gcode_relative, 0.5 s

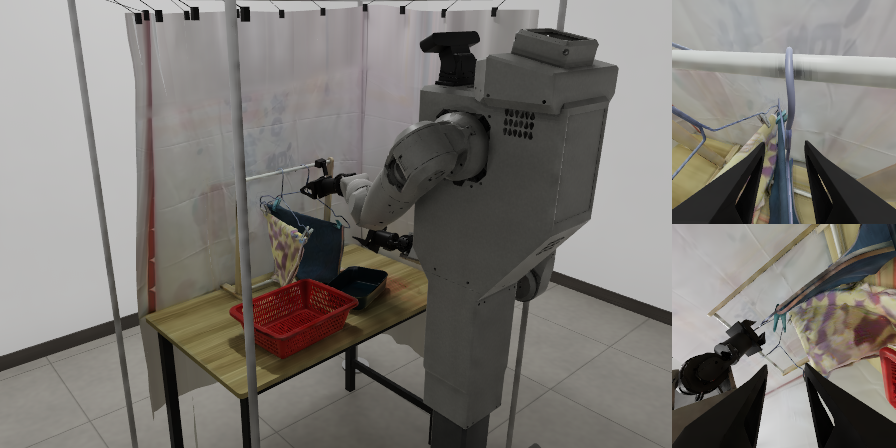R 611 -146 256, 98 21 1, -11 56 -82, 44. L 864 -113 364, 93 29 -24, 30 -95 -1, 47. Base. Camera -845 1182 1005, 72 -61 -34, -64 -76 0

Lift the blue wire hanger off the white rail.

T1 G91 G1 X0.0 Y0.0 Z0.0 A0.0 B0.0 C0.0 S43.7
T2 G91 G1 X10.5 Y1.7 Z-0.9 A-0.1 B0.3 C0.1 S0.0
